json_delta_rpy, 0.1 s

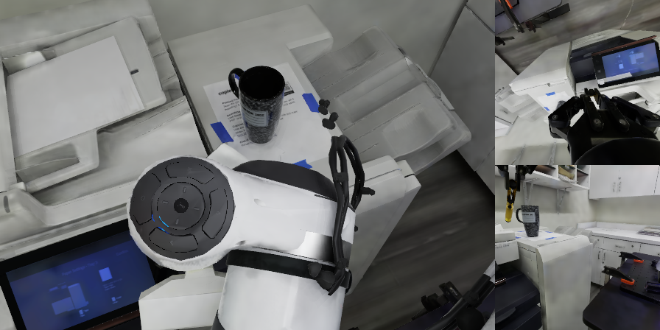R 401 297 199, 33 -8 -94, 33 94 4, 19. Camera 146 343 785, 48 -23 -85, -43 -90 0

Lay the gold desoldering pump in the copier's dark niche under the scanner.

{"arm": {"position": {"x": -2.5, "y": -1.0, "z": -10.5}, "rotation": {"roll": -0.9, "pitch": -0.4, "yaw": 1.7}, "grip": 0.00}}
